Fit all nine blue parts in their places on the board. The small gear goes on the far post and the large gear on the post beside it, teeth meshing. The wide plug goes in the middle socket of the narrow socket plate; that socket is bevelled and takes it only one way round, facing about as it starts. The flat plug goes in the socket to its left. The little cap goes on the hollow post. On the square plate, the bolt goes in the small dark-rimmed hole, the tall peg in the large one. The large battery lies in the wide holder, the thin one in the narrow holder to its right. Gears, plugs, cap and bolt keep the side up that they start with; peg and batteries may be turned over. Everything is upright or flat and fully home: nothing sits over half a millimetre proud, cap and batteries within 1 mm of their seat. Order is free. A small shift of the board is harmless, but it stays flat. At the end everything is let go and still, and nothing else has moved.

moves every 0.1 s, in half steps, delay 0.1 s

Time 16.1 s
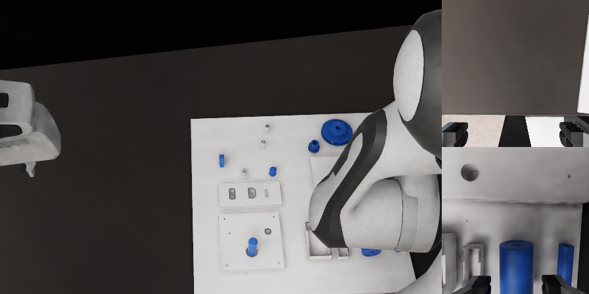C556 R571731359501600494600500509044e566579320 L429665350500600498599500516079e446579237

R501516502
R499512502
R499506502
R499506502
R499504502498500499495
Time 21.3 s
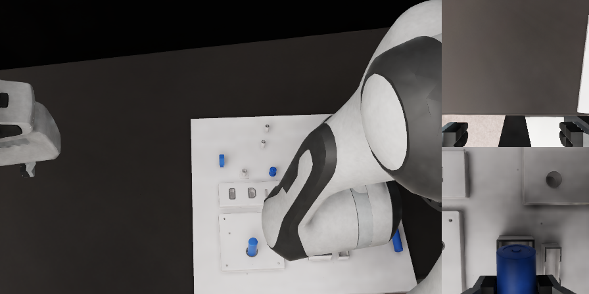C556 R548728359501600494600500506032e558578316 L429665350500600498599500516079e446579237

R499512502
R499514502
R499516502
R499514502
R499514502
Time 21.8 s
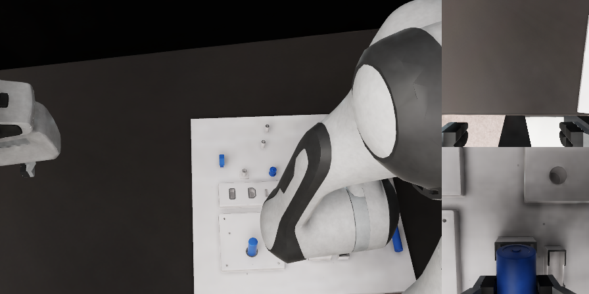C556 R548731359501600494600500506032e557579319 L429665350500600498599500516079e446579237

R499510502
R499506502
R499504502
hold
hold
hold
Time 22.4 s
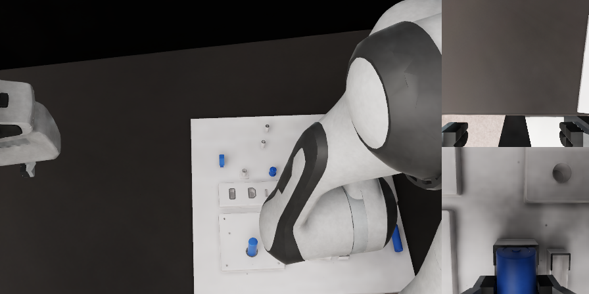C556 R548732359501600494600500505032e556580321 L429665350500600498599500516079e446579237

hold
hold
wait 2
R500500500500502500514
R500500500500502500508
R500500500500500500510
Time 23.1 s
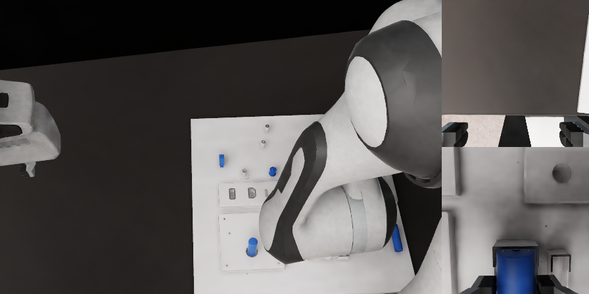C556 R548733359501600494600500505039e556580322 L429665350500600498599500516079e446579237

hold
hold
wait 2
R500486500
R500472500
R507452498
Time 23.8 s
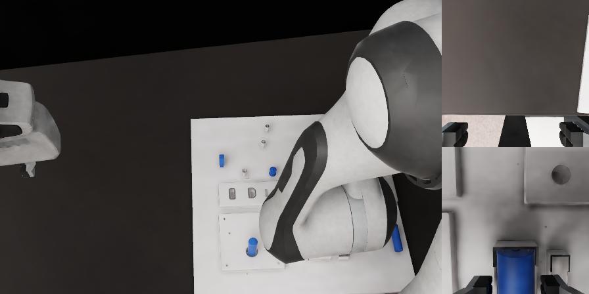C556 R548731360500600494600500505042e558579318 L429665350500600498599500516079e446579237

R513442497
R541460501500500500495
R562480502500500500495
R564496503500500500495
R561498504502500501496
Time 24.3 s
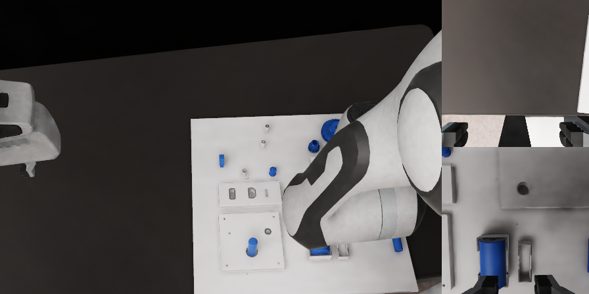C556 R558723360500600494600500505033e563575306 L429665350500600498599500516079e446579237

R561500504502500501492
R574504501
R549504501502500501506
R541508503
R541512501
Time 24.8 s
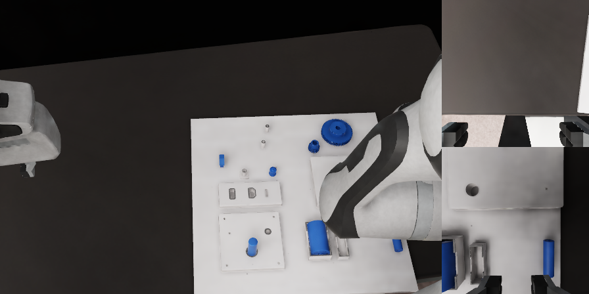C556 R572723361500600496600500504025e567575307 L429665350500600498599500516079e446579237

R554514500
R536508504
R516512502
R512518501
R515522500
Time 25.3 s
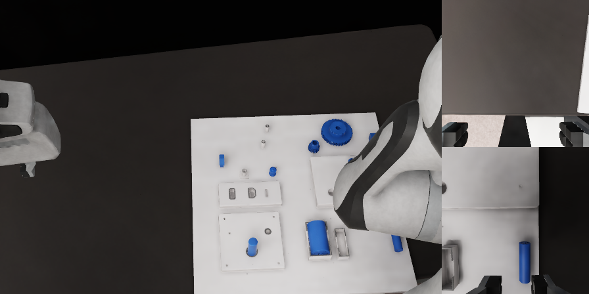C556 R582727361500600496600500504025e569577313 L429665350500600498599500516079e446579237

R512516501
R508510500
R504506501
R502510501
R499512502
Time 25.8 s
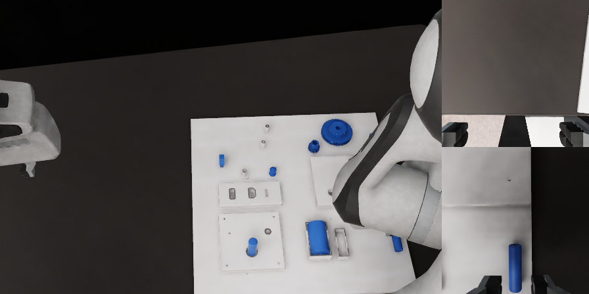C556 R584730361500600496600500504025e569579319 L429665350500600498599500516079e446579237

R500516500
R499510502
hold
hold
hold
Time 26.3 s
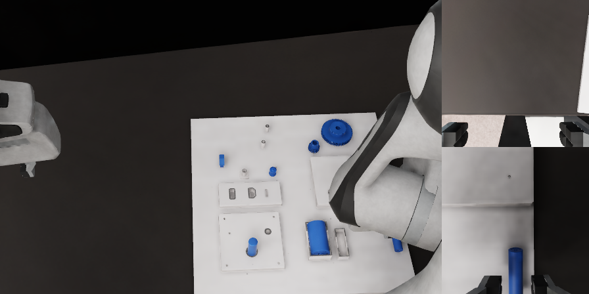C556 R584732361500600496600500504025e570580323 L429665350500600498599500516079e446579237

hold
R500506500
R499512498
R501516498
R502516501
R501514502
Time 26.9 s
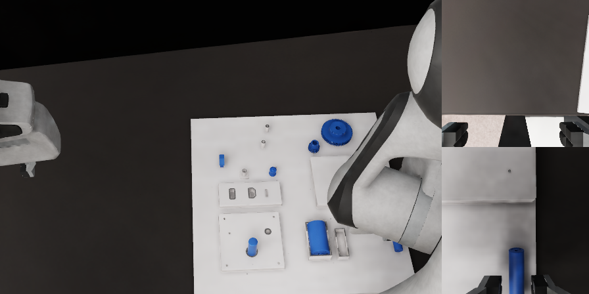C556 R584734361500600496600500504025e570582325 L429665350500600498599500516079e446579237

R499512502
R499508502
R499504502
hold
R502504501502500499495
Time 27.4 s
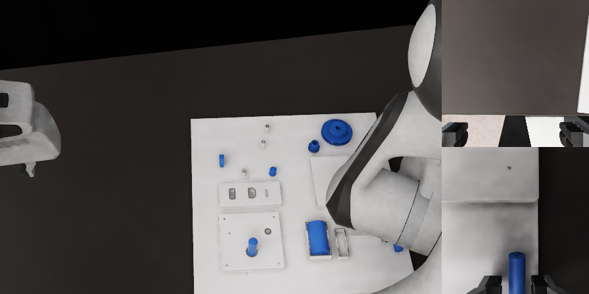C556 R584736361500600496600500504025e571583328 L429665350500600498599500516079e446579237

R502504501502500499495
R501502498500500500490
R500500500500500500492
R499498502500500500492
R500500500500500500494
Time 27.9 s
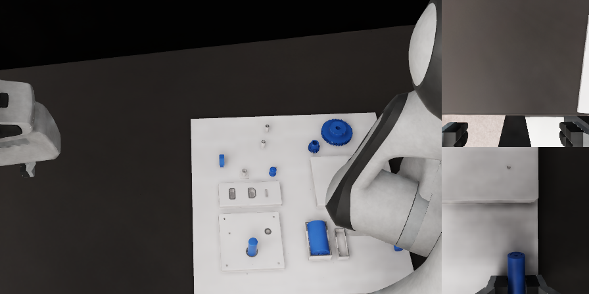C556 R584736361500600496600500504013e572583328 L429665350500600498599500516079e446579237

R501500498500500500495
R500500500500500500495
R500500500500500500505
hold
hold
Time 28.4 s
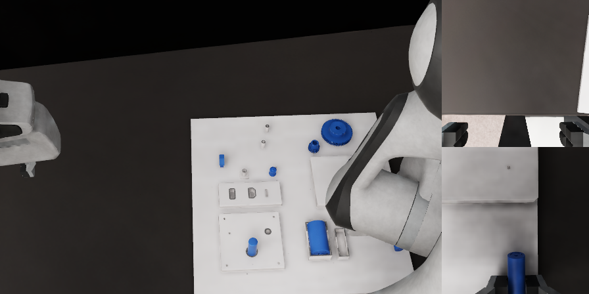C556 R584736361500600496600500504013e571583327 L429665350500600498599500516079e446579237

hold
R500490500
R498478499
R484464498501500504500
R470458496500500508500
R450466493498500514500
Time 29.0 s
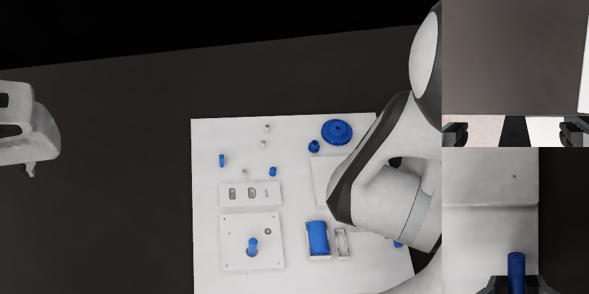C556 R581730361498600497600503504013e569580321 L429665350500600498599500516079e446579237

R436476493498500516500
R447488496500500515500
R452494495501500511500
R456498494499500512500
R449498497499500512500
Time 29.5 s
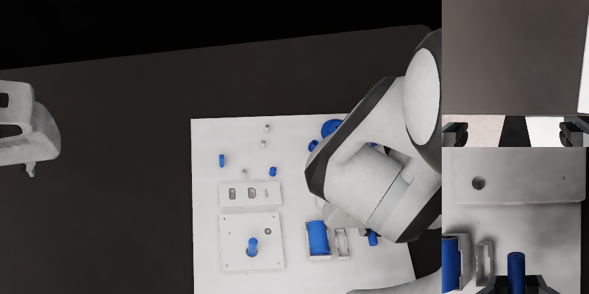C556 R569727359487599496599513505013e565577314 L429665350500600498599500516079e446579237

R467498499500500508500
R480506499
R482512497501500504500
R479514501
R483512502
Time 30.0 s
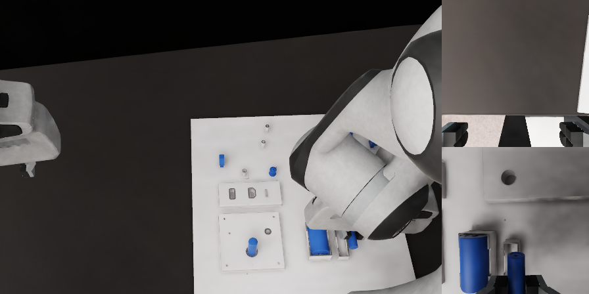C556 R561728358481598495598519505013e563577315 L429665350500600498599500516079e446579237

R487508501499500502500
R492512500
R498514501
R499516502
R499510502
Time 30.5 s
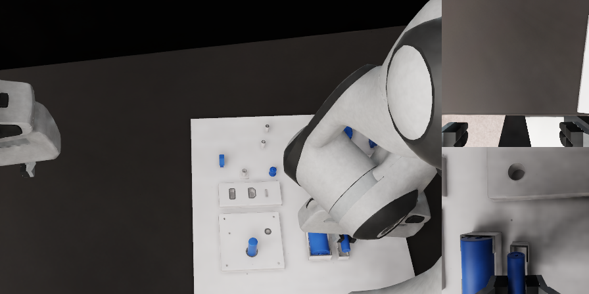C556 R559731358480598495598521505013e564579320 L429665350500600498599500516079e446579237

R499504504
hold
hold
hold
R500502500
R501506498
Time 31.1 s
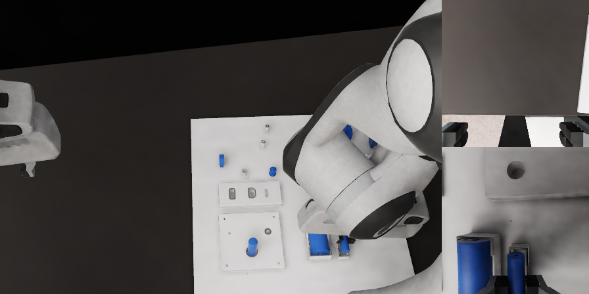C556 R559732358480598495598521505013e564580322 L429665350500600498599500516079e446579237

R501506498
R500506500
hold
R500504500
R500504500
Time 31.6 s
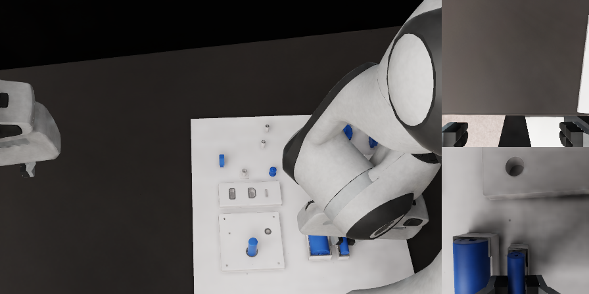C556 R559733358480598495598521505013e565581323 L429665350500600498599500516079e446579237

R500504500
R499504502
hold
hold
hold
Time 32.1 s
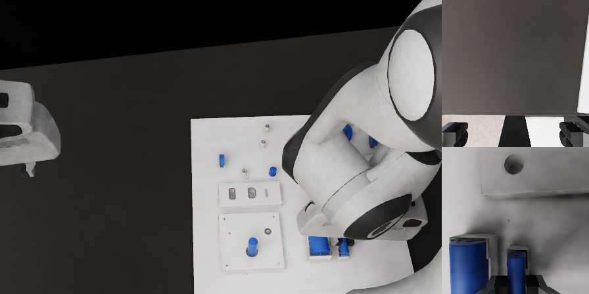C556 R559734358480598495598521505013e565581325 L429665350500600498599500516079e446579237

hold
hold
R500500500500500500514
hold
R500500500500500500505
R500500500500500500494
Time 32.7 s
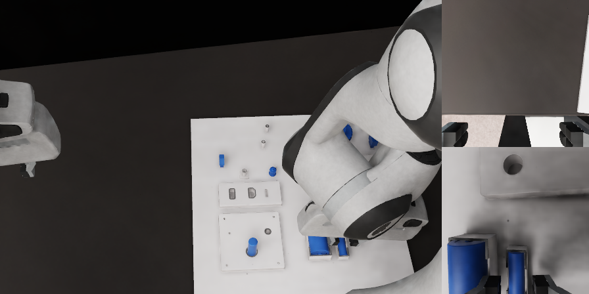C556 R559734358480598495598520505025e565581325 L429665350500600498599500516079e446579237

hold
R500500500500500500506
hold
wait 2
R500488500
R500474500
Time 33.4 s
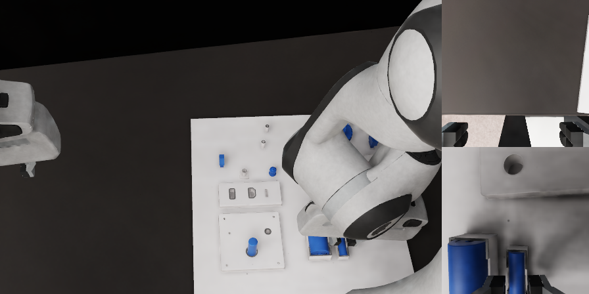C556 R559734358480598495598521505019e565580321 L429665350500600498599500516079e446579237

R501454498
R499442496
R504450522499500496506
R512462549500500494506
R511484544
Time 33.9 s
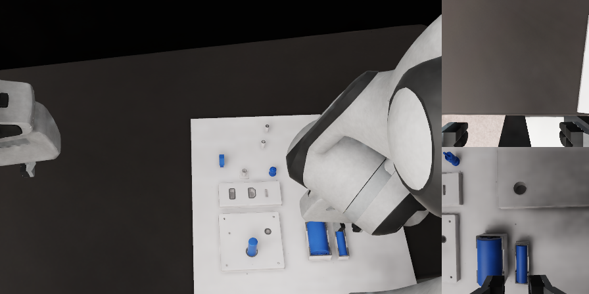C556 R559722363482598496598518505023e562575308 L429665350500600498599500516079e446579237

R514496547500500494500
R514500556503500490500
R514502572503500488500
R516504571501500490500
R517504569501500488500
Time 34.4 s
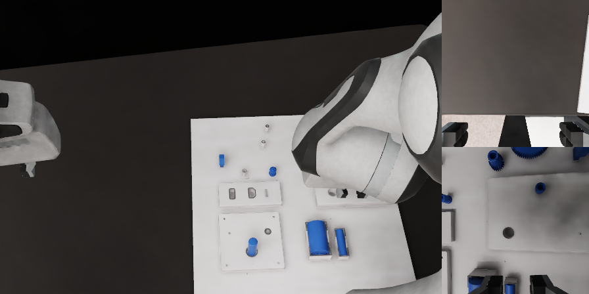C556 R563721378489599498599511505023e565577314 L429665350500600498599500516079e446579237

R515502568501500488500
R512508563501500490500
R512510555501500490500
R508512546500500492500
R507508529
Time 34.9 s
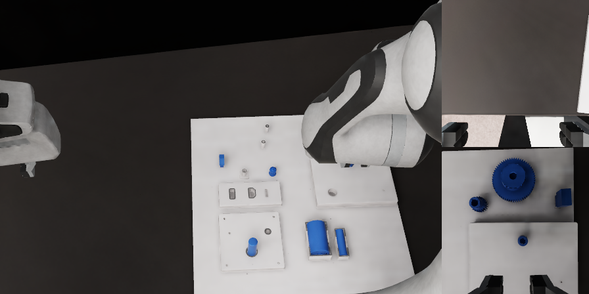C556 R566722392497600499600503505023e568581323 L429665350500600498599500516079e446579237

R505510520501500496500
R504514518
R502518517
R500516515
R503512511501500498500
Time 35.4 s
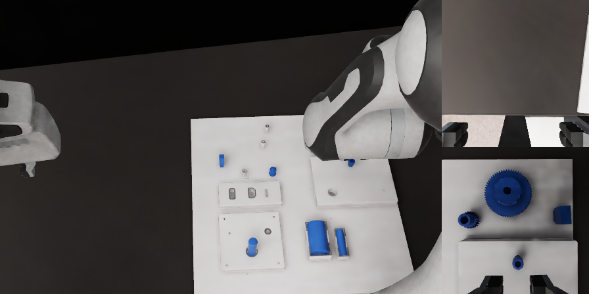C556 R567725398499600500600501505023e569584329 L429665350500600498599500516079e446579237

R500506506
R499510504
R499512502
R500518500
R500512500
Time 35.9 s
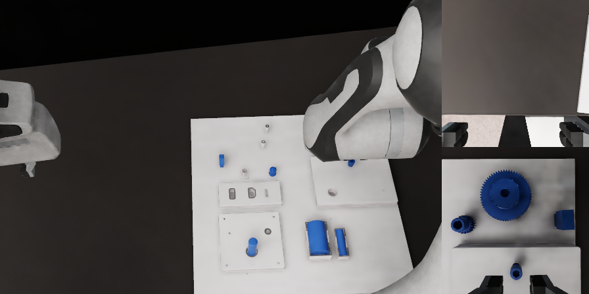C556 R568728398499600500600501505023e569585331 L429665350500600498599500516079e446579237

hold
hold
hold
hold
hold
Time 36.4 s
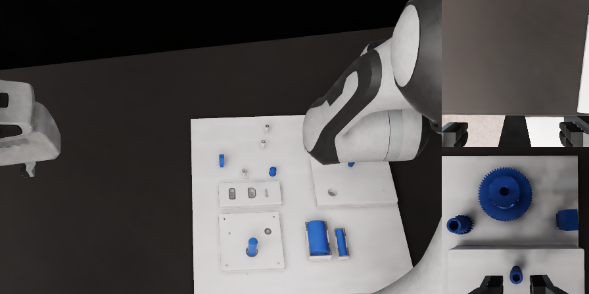C556 R567729398499600500600501505023e569586333 L429665350500600498599500516079e446579237

hold
R500508500
R500514500
R500518500
R499518502
R499516502
R499512502
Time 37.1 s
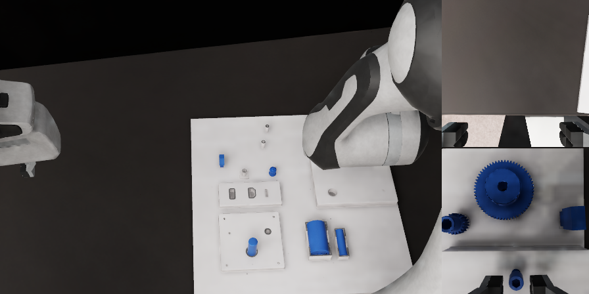C556 R568732398500600500600500505023e569587335 L429665350500600498599500516079e446579237

R501508502
R501506502
R499506502
R499506502
R499504502501500498495
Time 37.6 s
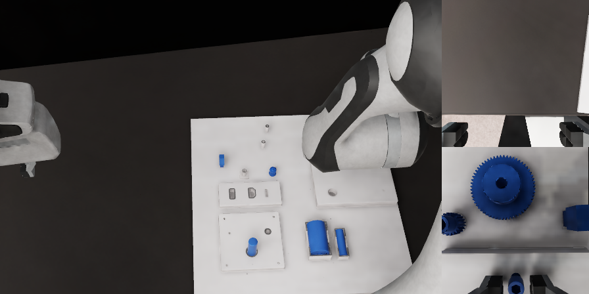C556 R568733398500600500600500505023e569588336 L429665350500600498599500516079e446579237

R499502502501500498495
R499502502500500500490
R499502502500500500493
R502502501500500500493
R500502500500500500495
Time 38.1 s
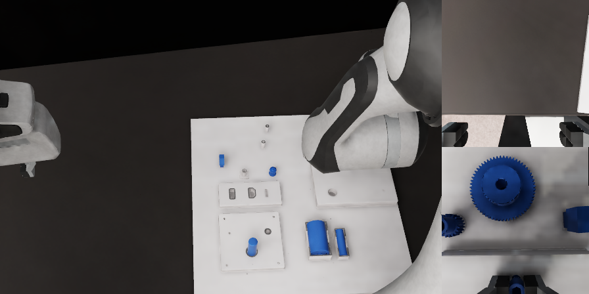C556 R568733398500600500600500505011e569588337 L429665350500600498599500516079e446579237

R500502500500500500495
R500502500500500500495
R500502500500500500505
hold
hold
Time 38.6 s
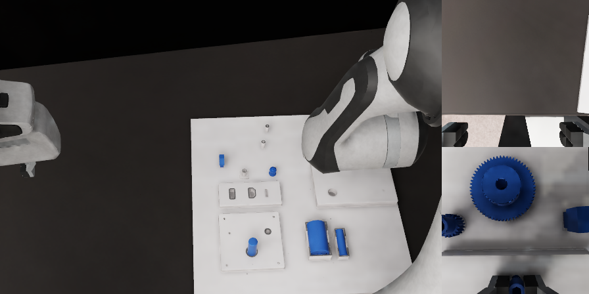C556 R568733398500600500600500505011e569588336 L429665350500600498599500516079e446579237

hold
R500494500
R500486500
R500466500
R500448500
R480446482
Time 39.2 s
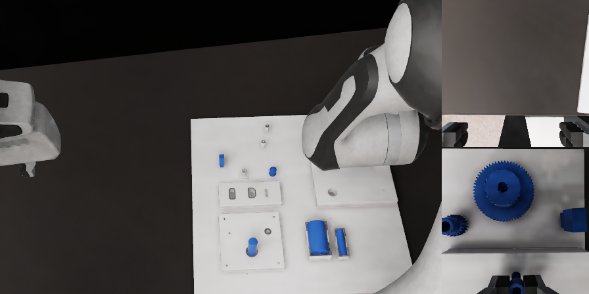C556 R568728399500600500600500505011e568586333 L429665350500600498599500516079e446579237

R460458462
R443480449
R445488452
R448496453
R447496451
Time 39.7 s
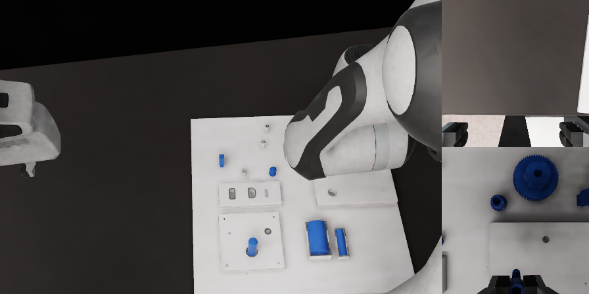C556 R557724390500600500600500506011e564581324 L429665350500600498599500516079e446579237

R445494452
R445494452
R469496471
R469496469
R462496463
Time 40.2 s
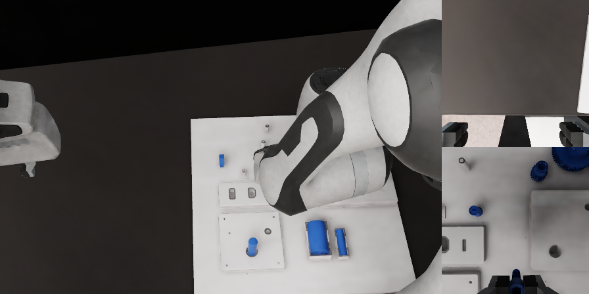C556 R544723379500600500600500505011e560579318 L429665350500600498599500516079e446579237

R441496449
R461494467
R474500474
R472504474
R460506464
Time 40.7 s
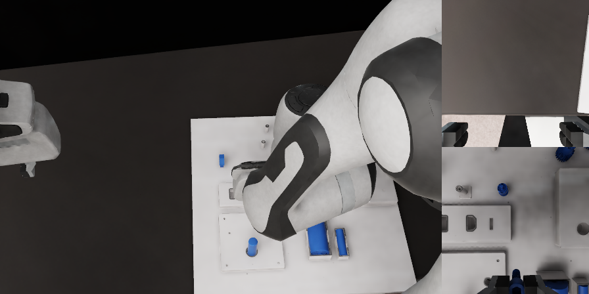C556 R533724370500600500600500505011e557578316 L429665350500600498599500516079e446579237

R471502476
R487508486
R490512489
R487516486
R490510491
